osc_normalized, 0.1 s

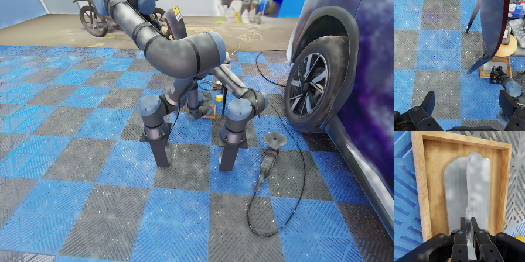R 567 -9 55, 54 -1 -84, 84 -2 54, 9. L 375 286 746, 49 -1 -87, 1 -100 2, 87. Camera -652 -67 1054, 68 5 -73, 8 -100 0

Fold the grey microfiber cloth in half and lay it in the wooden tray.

[-0.006, -0.002, -0.014, 0.000, 0.000, 0.000, 1.00, 0.000, 0.000, 0.000, 0.000, 0.000, 0.000, -0.99]
